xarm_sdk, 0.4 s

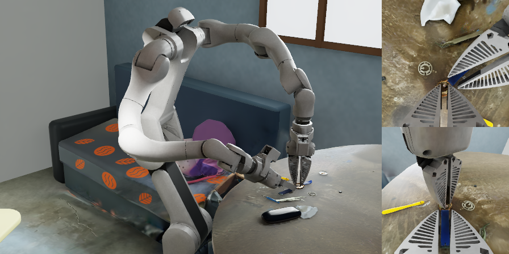R 486 -87 16, 46 70 -54, 83 -55 0, 25. L 509 -51 21, 0 2 -100, -97 -26 -1, 13. Camera 785 -1754 819, -36 87 -33, 92 39 0
right.set_servo_cartesian([486.3, -86.5, 16.4, -179.9, -57.5, 56.4])
right.set_gripper_position(178)
left.set_servo_cartesian([509.3, -50.5, 21.0, -179.6, 1.3, -74.9])
left.set_gripper_position(91)

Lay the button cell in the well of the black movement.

right.set_servo_cartesian([486.4, -86.5, 16.3, -180.0, -57.5, 56.6])
right.set_gripper_position(179)
left.set_servo_cartesian([507.8, -50.5, 22.7, -179.7, 1.3, -74.7])
left.set_gripper_position(65)
